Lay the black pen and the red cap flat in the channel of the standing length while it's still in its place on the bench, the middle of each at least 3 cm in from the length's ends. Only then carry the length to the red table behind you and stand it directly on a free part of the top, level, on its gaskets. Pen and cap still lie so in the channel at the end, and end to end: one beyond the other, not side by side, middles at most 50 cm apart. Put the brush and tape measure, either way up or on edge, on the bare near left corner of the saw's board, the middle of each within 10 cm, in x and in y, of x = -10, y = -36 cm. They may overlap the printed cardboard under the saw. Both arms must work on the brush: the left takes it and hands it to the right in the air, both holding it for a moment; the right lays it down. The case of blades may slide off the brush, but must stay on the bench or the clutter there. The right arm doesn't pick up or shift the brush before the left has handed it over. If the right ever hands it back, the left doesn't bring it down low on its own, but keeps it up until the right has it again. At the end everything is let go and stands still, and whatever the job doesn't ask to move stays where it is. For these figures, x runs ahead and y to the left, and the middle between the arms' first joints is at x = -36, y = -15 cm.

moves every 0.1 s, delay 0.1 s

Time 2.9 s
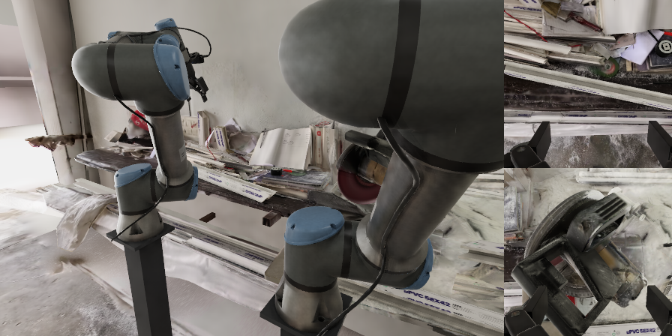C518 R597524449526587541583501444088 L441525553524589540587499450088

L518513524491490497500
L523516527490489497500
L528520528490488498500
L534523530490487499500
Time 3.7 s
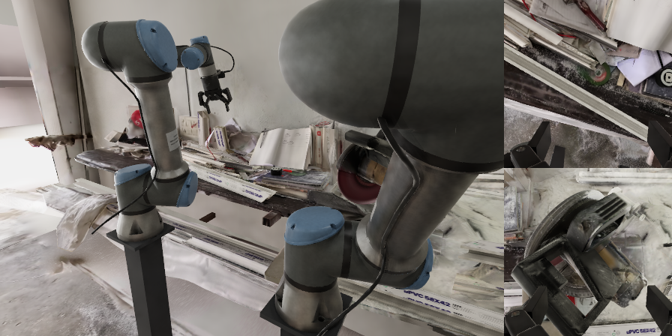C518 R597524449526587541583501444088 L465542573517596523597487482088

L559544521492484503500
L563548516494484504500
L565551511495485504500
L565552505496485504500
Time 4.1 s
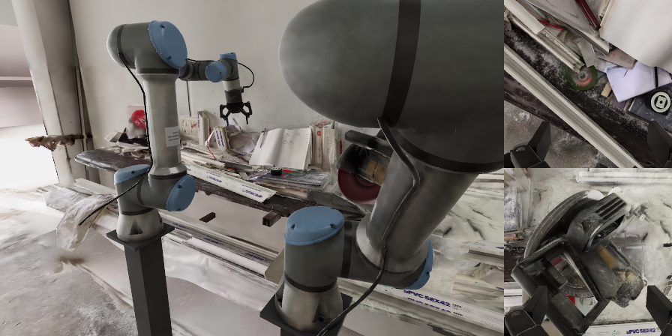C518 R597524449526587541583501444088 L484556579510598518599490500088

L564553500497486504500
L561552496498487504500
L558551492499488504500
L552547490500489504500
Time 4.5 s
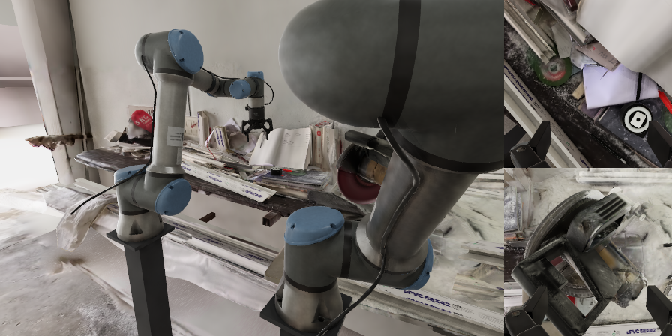C518 R597524449526587541583501444088 L507576579502599515598495518088

L547543488501490504500
L539537488501492503500
L532531488501493502500
L523523491501495501500
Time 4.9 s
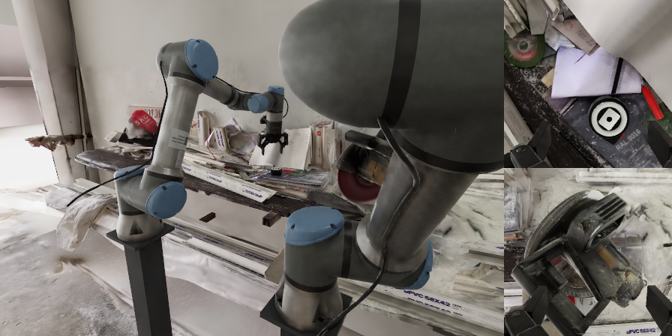C518 R597524449526587541583501444088 L524592574495599516595500530088

L515514494501497501500
L506506498
L502502500
hold
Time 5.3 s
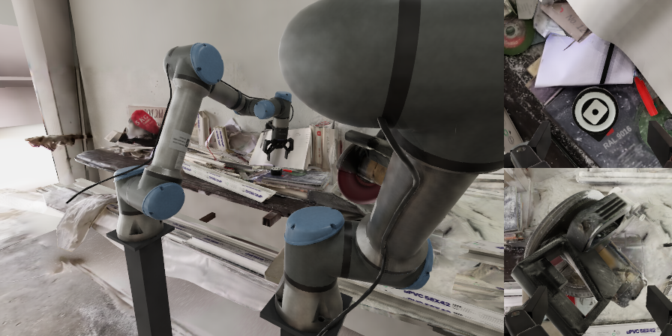C518 R597524449526587541583501444088 L528595573494598517594500533088

hold
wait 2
L500506501500500500489
L499512502500500500489
L498517502500500500489
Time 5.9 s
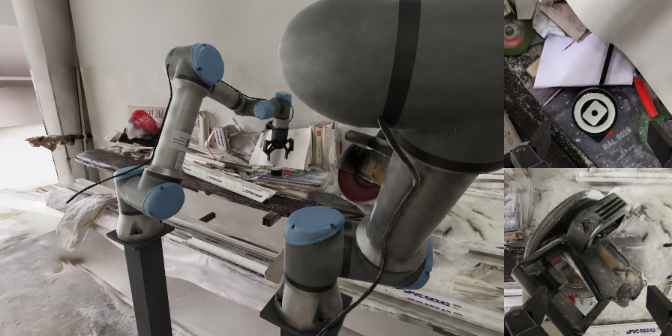C518 R597524449526587541583501444088 L528596573494598517594500533082

L497518502
L498518501
L498517501
L499517500
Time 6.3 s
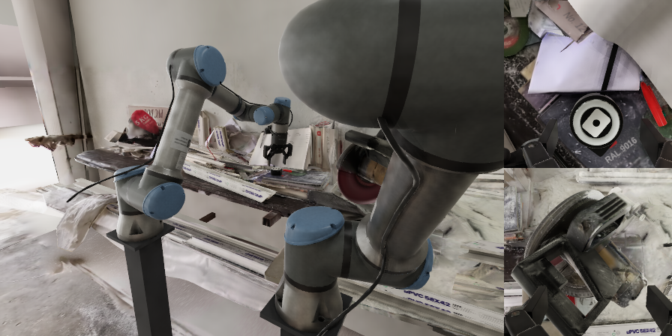C518 R597524449526587541583501444088 L527602574494598517594500533077

L499517500
L499513500
L499513499
L499513499
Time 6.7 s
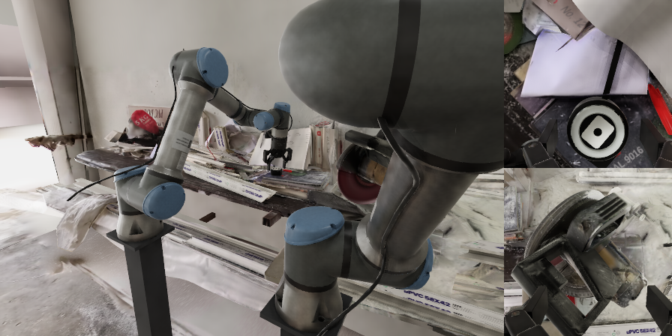C518 R597524449526587541583501444088 L527607574494598517594500533077

L500511499
L500505499
hold
hold
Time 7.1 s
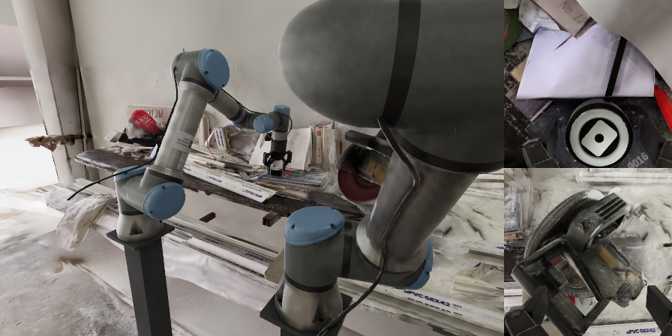C518 R597524449526587541583501444088 L527610574494598517594500533077

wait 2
L500500499500501500460
L500500499500501500460
L500500500500501500460
L500499500500500500460
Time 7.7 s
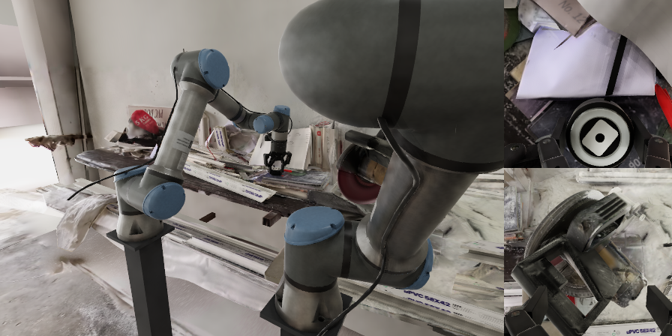C518 R597524449526587541583501444088 L527611574494598517595500532059

L500499500500500500460
L500499500500500500460
L500499500500500500460
hold
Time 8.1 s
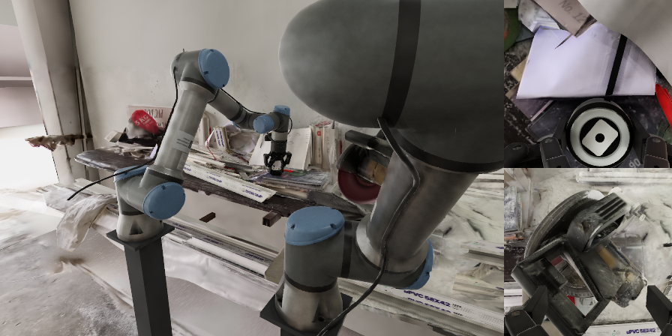C518 R597524449526587541583501444088 L527610574494598516595500532058

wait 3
L500499500
L500497500
L502497494
L503497488
L503498483
L501499487
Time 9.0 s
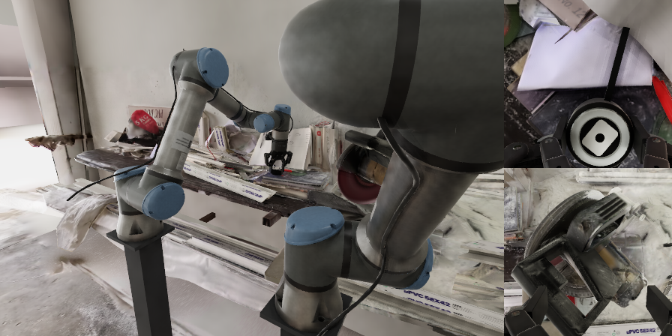C518 R597524449526587541583501444088 L528609571494598517595500532058

L501499487
L501499486
L501499483
L500499483
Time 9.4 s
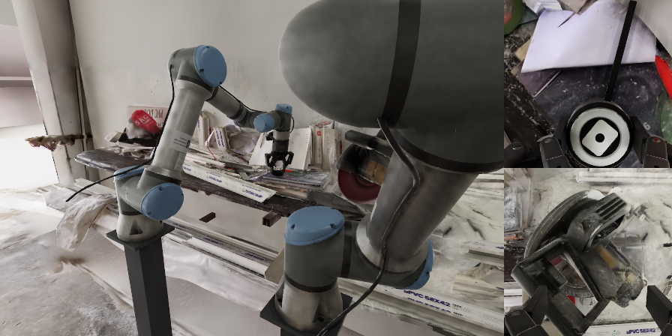C518 R597524449526587541583501444088 L529608566494598517595500532058

L500499483
L500498483
L501498484
L501499486
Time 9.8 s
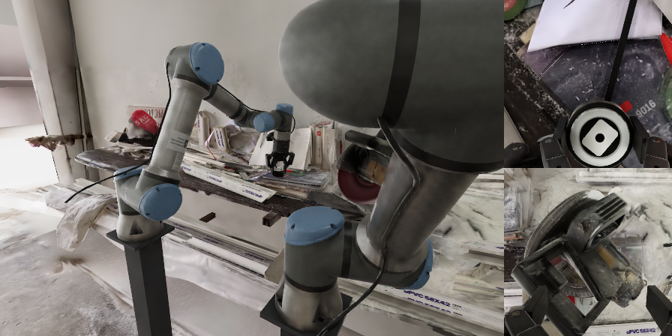C518 R597524449526587541583501444088 L529608560494598517595500532058

L498481480500497500490
L494462473500495500490
L484453467500488500490
L476461468500483500490
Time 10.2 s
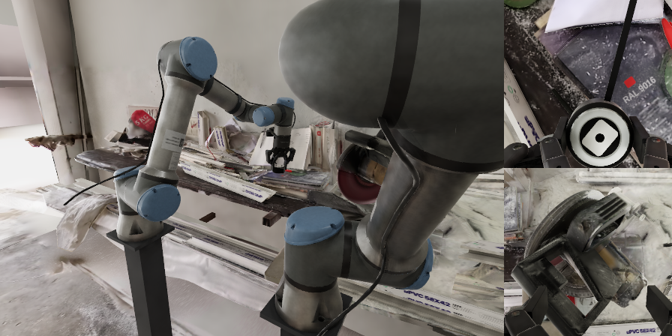C518 R597524449526587541583501444088 L528599553494598516593500536058

L470468468500478500490
L470469469500478500490
L470469469500478500490
L471469469500478500490
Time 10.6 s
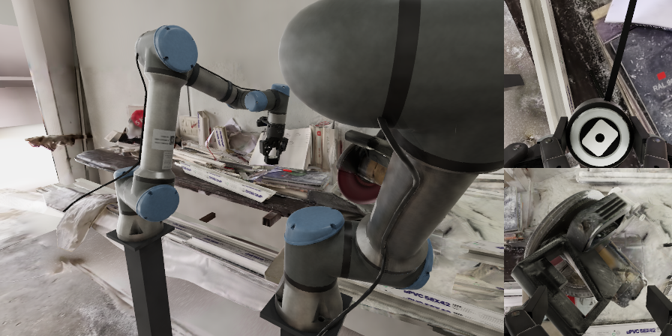C518 R597524449526587541583501444088 L517584540490598514579500562058

L471469468500478500490
L471469469499478501490
L470469469499479501490
L471469469500479500490
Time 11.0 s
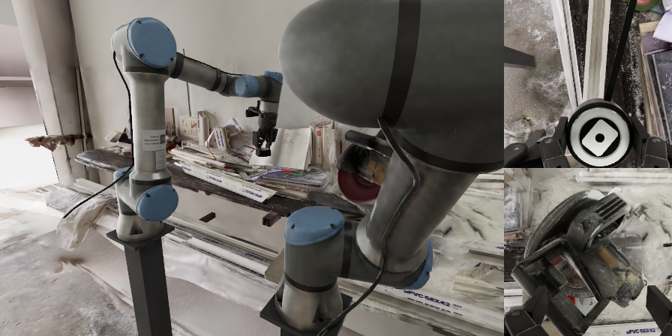C518 R597524449526587541583501444088 L506573528485598510559501581058

L471468469501478500490
L471469469500478500490
L481480480499486500490
L493491492500494500490
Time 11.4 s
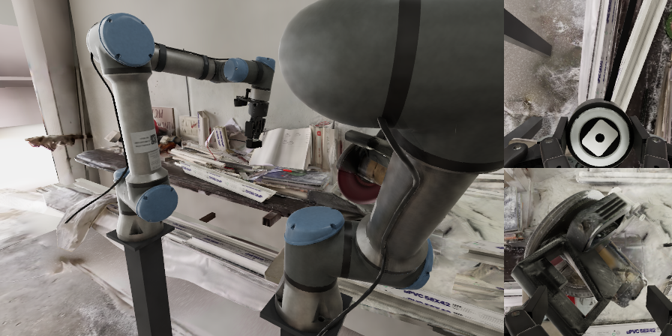C518 R597524449526587541583501444088 L496561517484599506536500593058

hold
hold
hold
hold
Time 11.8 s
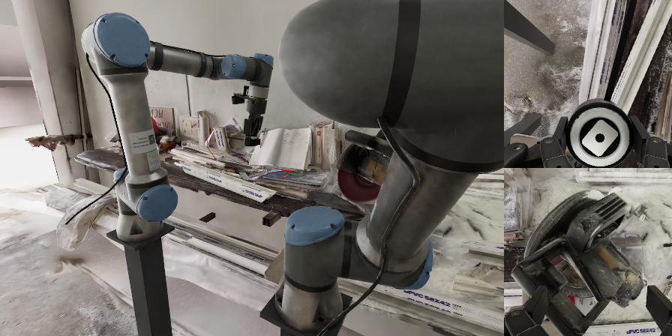C518 R597524449526587541583501444088 L497561518484598506536500593058

L506506497
L524521487
L548543470500500499490
L567566448499499499490
L575584425
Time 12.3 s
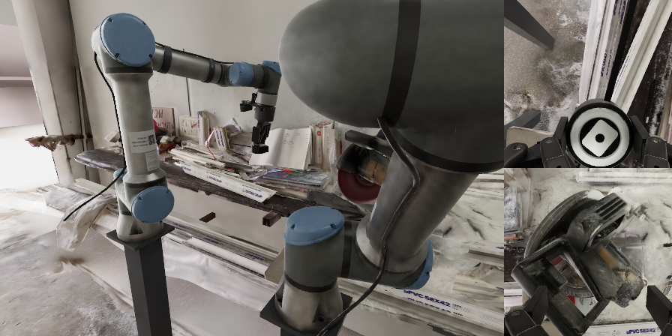C518 R597524449526587541583501444088 L508571511484599506536500593058

L573597403499498499490
L544566431
L534569422
L527578409500499501490
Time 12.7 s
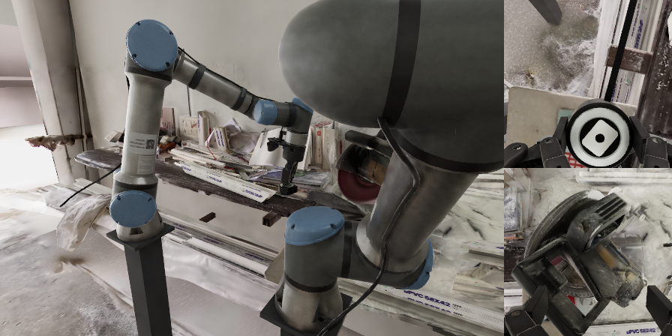C518 R597524449526587541583501444088 L530599483485599505534500594058

L522570417
L508563423501499501490
L499560425501499501490
L494571410
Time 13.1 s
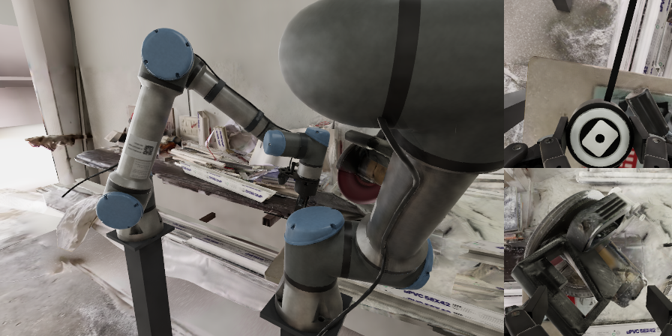C518 R597524449526587541583501444088 L537624454485599505533500594058

L492545445
L495521475
L498506494
hold
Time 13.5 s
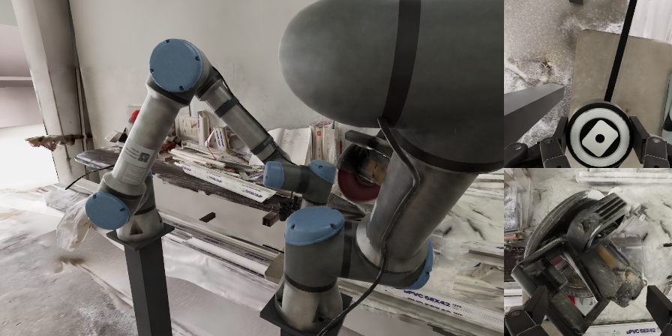C518 R597524449526587541583501444088 L536639435484598506533500594058

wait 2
L500506500
L500512500
L500516500
L499516500
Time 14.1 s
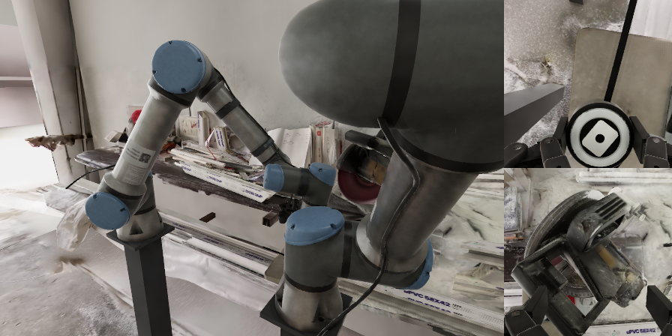C518 R597524449526587541583501444088 L536641435484598506533500595058

L499516500
L499516500
L500516500
L500516500
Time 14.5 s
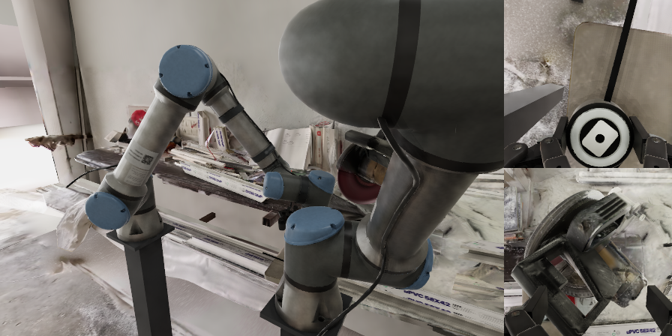C518 R597524449526587541583501444088 L536647435484598506533500595058

L500510500
L499505500
L499500500
L500499500
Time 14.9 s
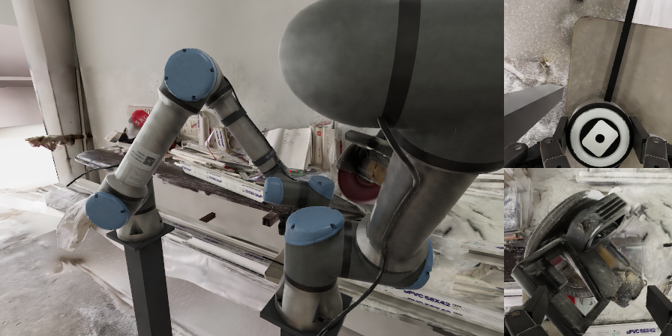C518 R597524449526587541583501444088 L535650435484598506533500595058

L500498500500499500522
L500498500500499500522
L501477501500500500522
L500456503500500500517
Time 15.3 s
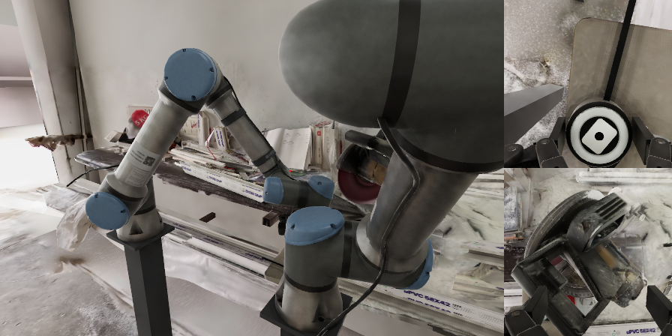C518 R597524449526587541583501444088 L535650435483598506532500595069

L501443514500502499500
L499448524499503498500
L498454535499506498492
L496457539499506498492
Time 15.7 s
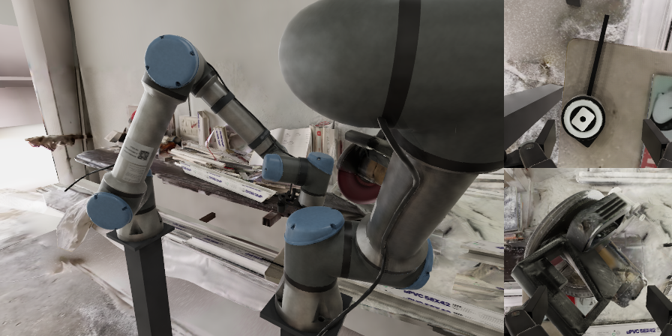C518 R597524449526587541583501444088 L535632440484599505535500594080

L497459542499506498479
L496459543499506497486
L496459542499506498474
L496459542499507498486
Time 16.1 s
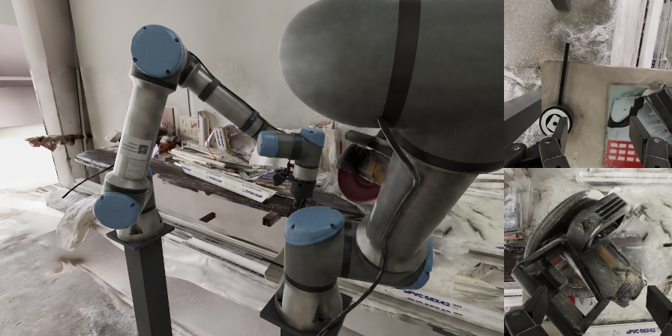C518 R597524449526587541583501444088 L533615457488599505543500590058

L497459542499506498475
L497459543499506497486
L497459542499506497474
L497458542499507498486
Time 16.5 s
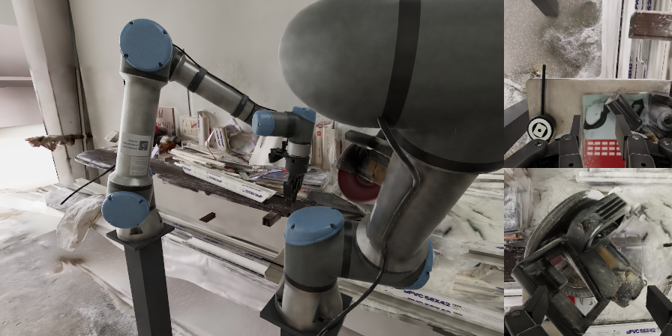C518 R597524449526587541583501444088 L532601472491600504550501587033

L498473527500504499487
L500487512
hold
hold
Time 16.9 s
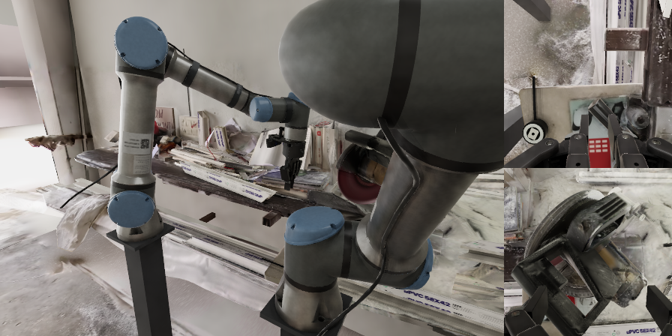C518 R597524449526587541583501444088 L531594479492600505553500585020

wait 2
L503503513500500499500
L508513546500500496500
L512525591501501493500
L505534625502501491500
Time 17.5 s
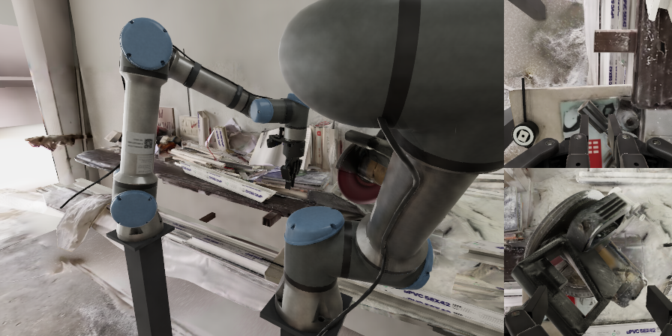C518 R597524449526587541583501444088 L533597489495600505553498585020

L494536636503501491500
L483532622504500493500
L483523584504500496500
L489511538
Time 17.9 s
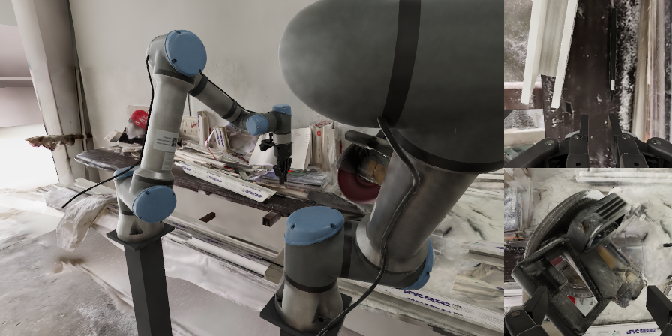C518 R597524449526587541583501444088 L531608534505599509553489584020

L496503509
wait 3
L500501500
L500502500
L500503500
L499504500
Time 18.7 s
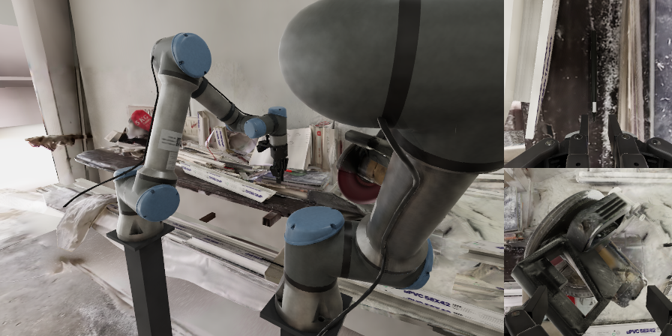C518 R597524449526587541583501444088 L529610540506599511553488584020

L499504501
L500504501
L500504501
L500504500
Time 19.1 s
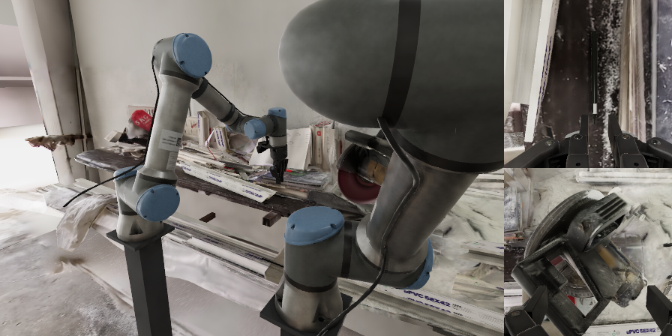C518 R597524449526587541583501444088 L529611540506599511553488584020

L500504500
L500504500
L500504501
L500504501
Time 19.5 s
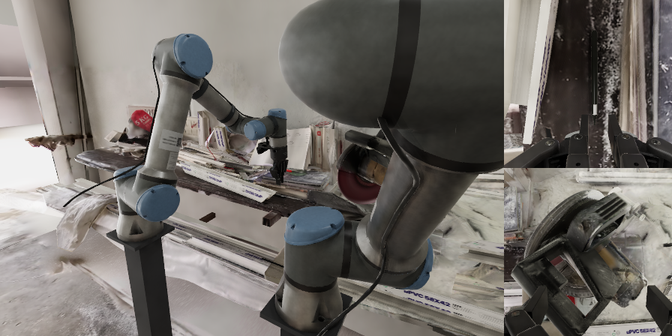C518 R597524449526587541583501444088 L529612540506599511553488584020

L499504501
L499504500
L499504500
L500504500
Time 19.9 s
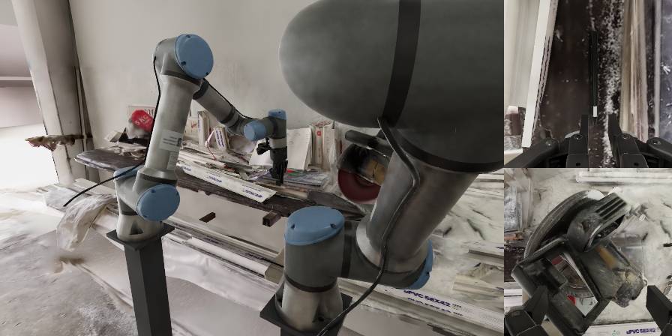C518 R597524449526587541583501444088 L529613540506599511553488584020

L500504500
L500504501
L500504501
L500505501
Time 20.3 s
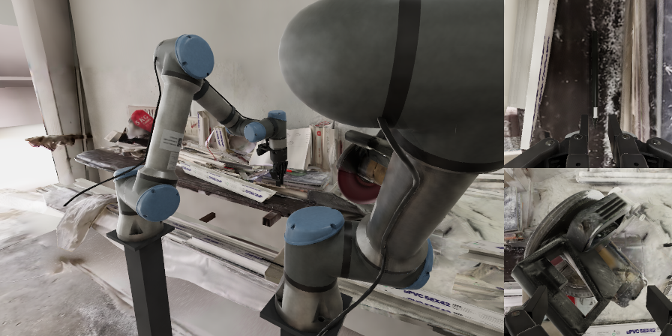C518 R597524449526587541583501444088 L529614540506599511553488584020

L500504500
L500504500
L500504500
L500504500
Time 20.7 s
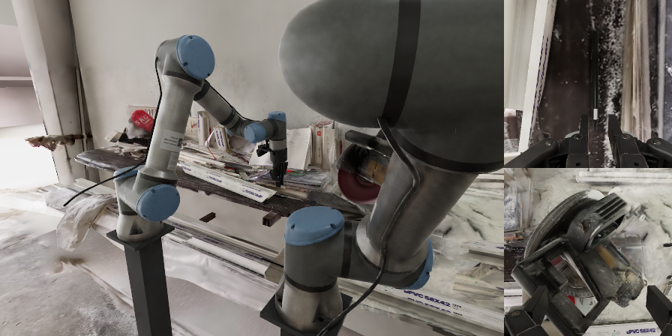C518 R597524449526587541583501444088 L529615540506599511553488584020

L499504500
L499504501
L500505501
L500504501
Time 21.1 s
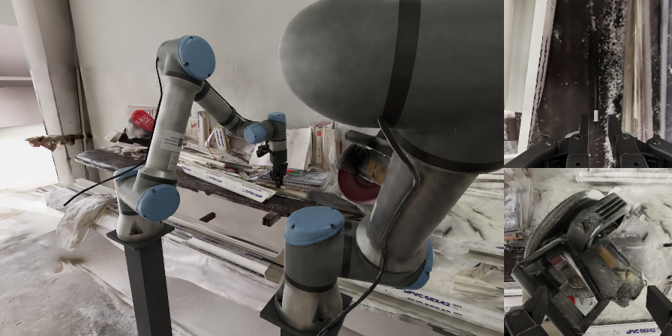C518 R597524449526587541583501444088 L529616541506599511553488584020

L500504500
L500504500
L500504500
L500504500
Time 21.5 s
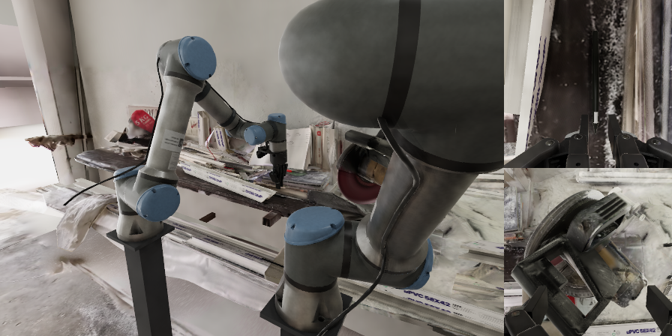C518 R597524449526587541583501444088 L529617541506599511553488584020

L500504500
L500504500
L500504500
L499504500
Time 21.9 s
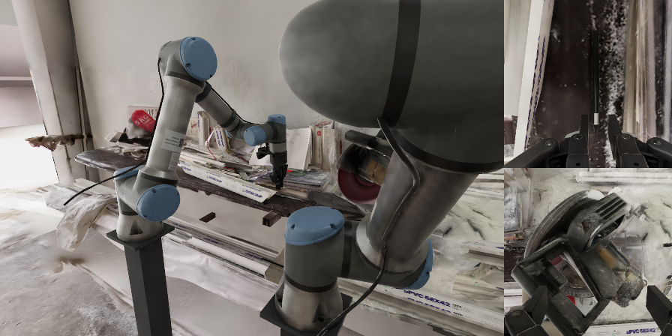C518 R597524449526587541583501444088 L529618541506599511553488584020

L499505501
L500504501
L500504501
L500503500
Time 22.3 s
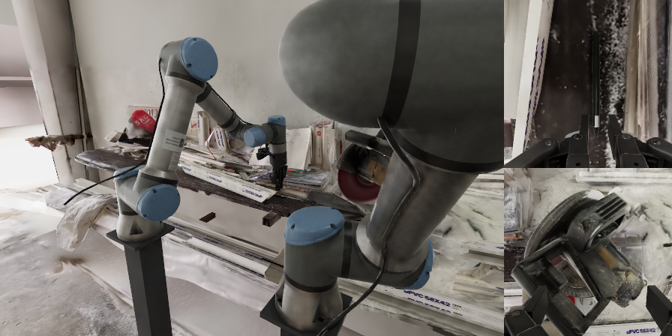C518 R597524449526587541583501444088 L529619541506599511553488584020

L500504500
L500504500
L500504500
L500504500
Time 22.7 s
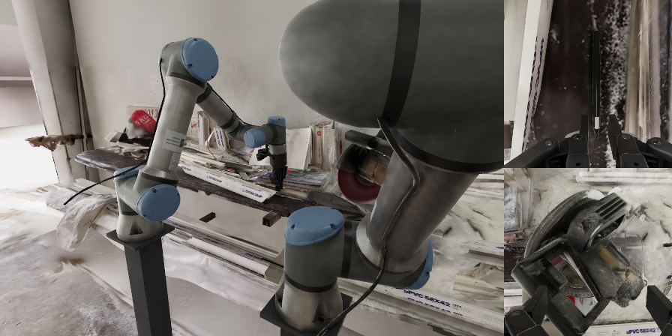C518 R597524449526587541583501444088 L529620541506599511553488584020

L500504501
L500505500
L500504501
L500504500
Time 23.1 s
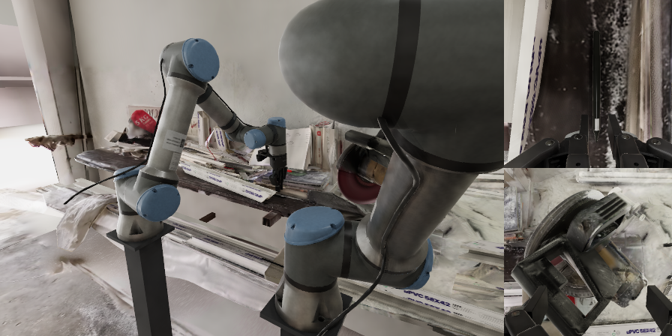C518 R597524449526587541583501444088 L529621541506599511553488584020

L500504500
L501504500
L501504500
L500504500
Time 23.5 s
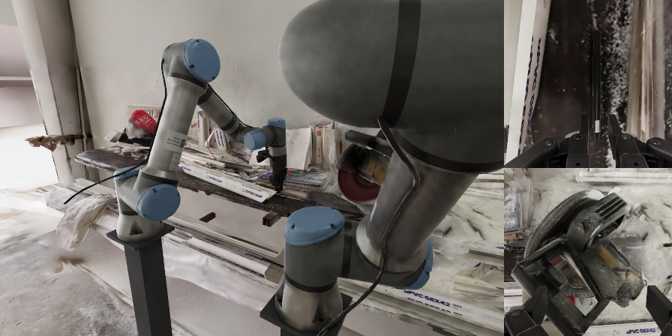C518 R597524449526587541583501444088 L529622541506599511553488584020

L501503500
L500504500
L500504500
L500504501
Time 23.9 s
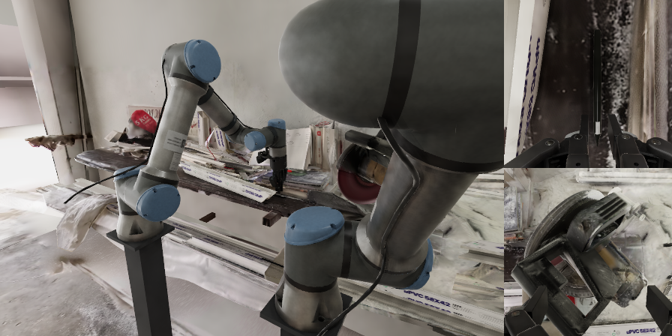C518 R597524449526587541583501444088 L529623541506599511553488584020

L500504500
L500504500
L501504500
L501504500
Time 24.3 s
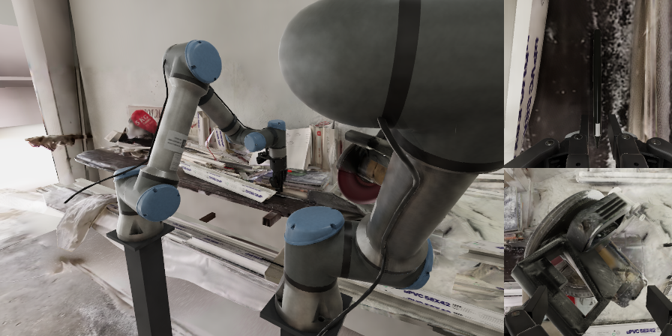C518 R597524449526587541583501444088 L529624541506599511553488584020

L501504500
L501503501
L500504500
L500504500
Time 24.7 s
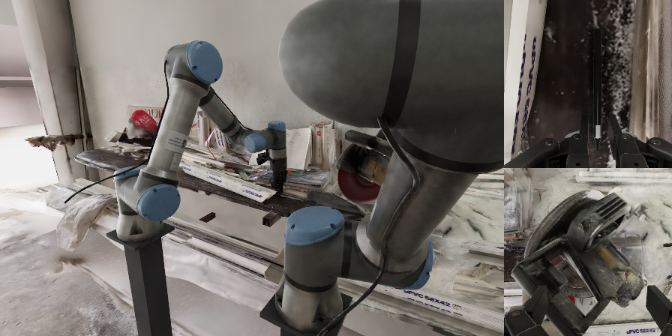C518 R597524449526587541583501444088 L529625542506599511553488584020

L500504500
L500504500
L500504500
L500504500
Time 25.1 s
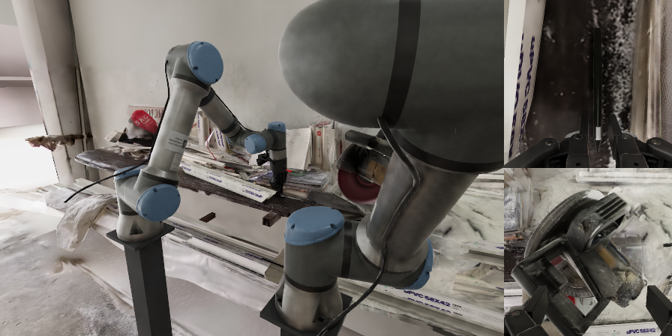C518 R597524449526587541583501444088 L529626542506599511553488584020

L500504501
L500504500
L500504500
L501504500
